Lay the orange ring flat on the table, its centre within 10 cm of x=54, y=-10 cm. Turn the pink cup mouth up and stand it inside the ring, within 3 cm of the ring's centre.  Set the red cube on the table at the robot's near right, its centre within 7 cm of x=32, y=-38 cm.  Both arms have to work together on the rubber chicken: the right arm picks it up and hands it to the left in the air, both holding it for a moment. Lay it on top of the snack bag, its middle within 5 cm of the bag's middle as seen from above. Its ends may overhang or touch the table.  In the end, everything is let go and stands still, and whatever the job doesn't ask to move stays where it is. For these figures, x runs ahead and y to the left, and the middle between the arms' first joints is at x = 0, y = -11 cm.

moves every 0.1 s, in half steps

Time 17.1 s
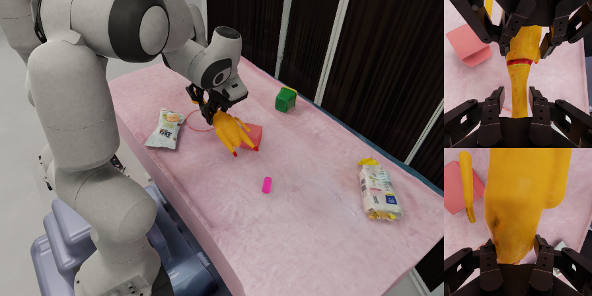C545 R493678461488598513423499436046e453551367 L486676475518591463421492440030e391548455

L498506499501500498466
L497502501500500500474
L497502501500500500483
L496502502500500500486
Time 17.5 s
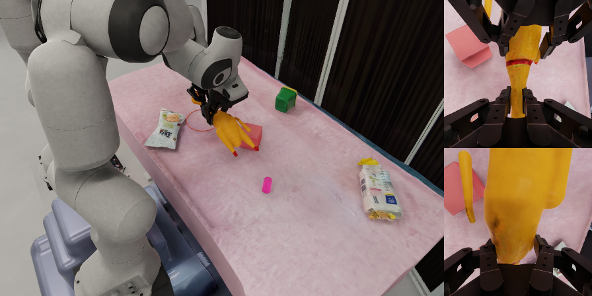C545 R493678460488598513423499436046e453551367 L486677475519591463421492440014e391548455

L496500502500500500486
L496500502500500500486
L496500502
L499500502
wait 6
R498498499500500500534
R498498499500500500534
R498498499500500500534
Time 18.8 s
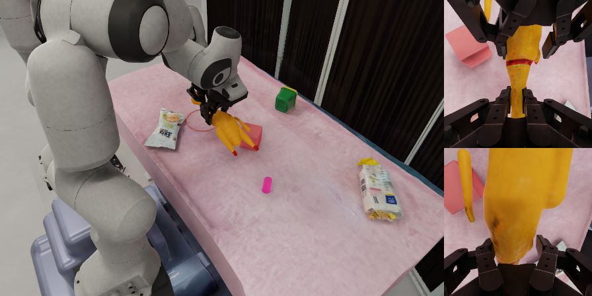C545 R493677461488598513423499436058e453550367 L486677475519591463421492440014e391548455

R501498498500500500526
R502502497500500500517
R502506497500500500508
R504506498
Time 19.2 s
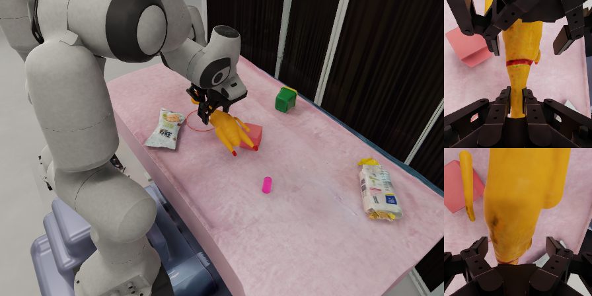C545 R493677460488598513423500436080e452550366 L486677475519591463421492440014e391548455

R503506499
R504504501
R505504503
R505502503
R505502503
R503502502
R504480501
R507456497
R518428495
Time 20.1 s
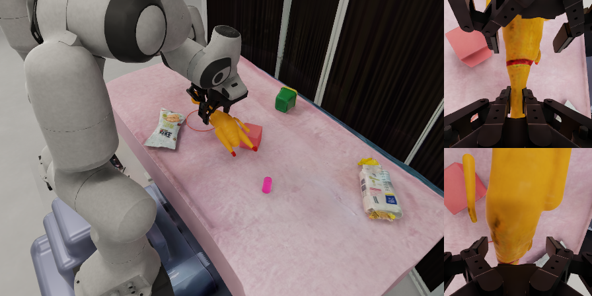C545 R493676460489598514423500436080e452550365 L486677475519591463421492440014e391548455

R526406494498496499500
R531398494
R552418502495488497500 L482498505499494504490
R571444510493480495500 L463496508500490507490
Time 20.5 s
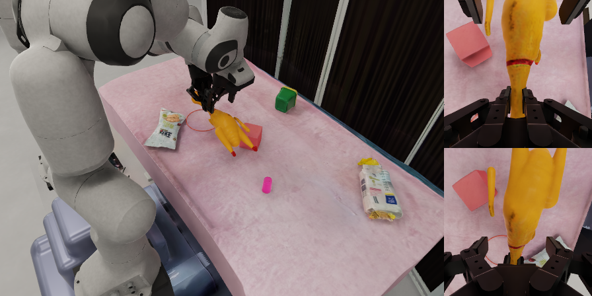C545 R499663460490598514425501434080e450548361 L486677475519591463421492439014e390548455

R582468518492476494500 L448496512499484512490
R585498522490472493500 L423492517499480516490
R583520528488470492500 L401488519497474518490
R578536532487468494500 L388484522498472520490
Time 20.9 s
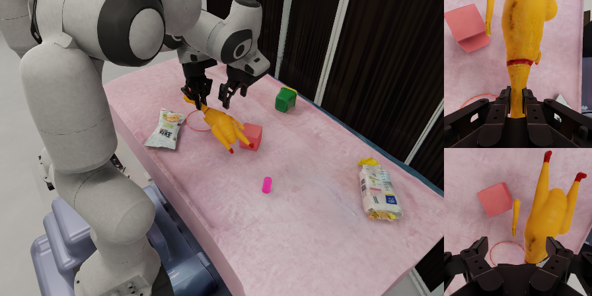C545 R510660461493599510434503425080e453550364 L478677479517592464428486432014e387547455

R556532529491476496500 L408484514499478516490
R548546526491478496500 L406484513497478518490
R546560522491476496500 L402484512496476519490
R548572521490474493500 L392486515497472522490
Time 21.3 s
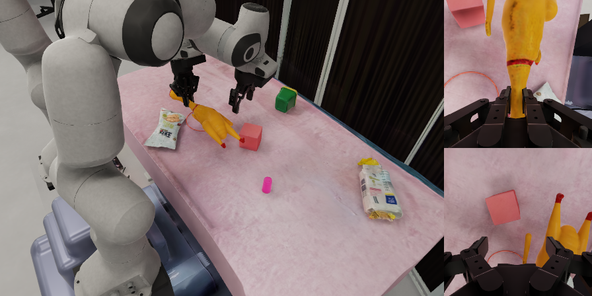C545 R516667463494600506444501417080e459553370 L467676482513592464438480424014e379546453

R540560520492480494500 L412488512499478516490
R537568523495482494505 L409486512499478516490
R533574523496480492505 L404486512497476518490
R534584521496478492500 L394486517498472520490
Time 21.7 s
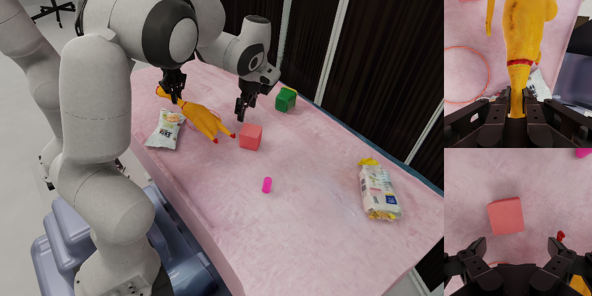C545 R520677464496600502452500412085e464557376 L455675485510593464449474418014e372545451

R526566518497484493500 L413488513499478516490
R524558519499486494500 L410488513499476516490
R522546518499488494500 L406488513497476518490
R522544518497488493500 L395488515498472520490
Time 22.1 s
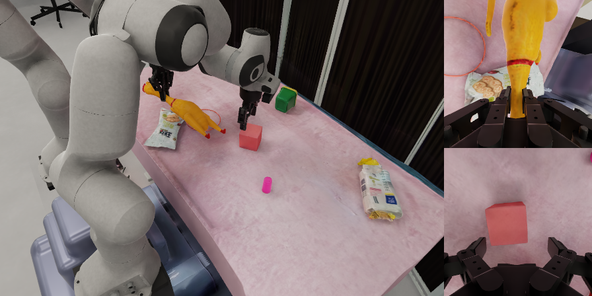C545 R522686465497600500458499409085e468561380 L444674488507593464461469413014e367546448

R519532515499490494500 L416488510499478516490
R516522516499494494500 L413494510500476517490
R513512516 L410500511499474519490
R511504515 L406506513498474520490
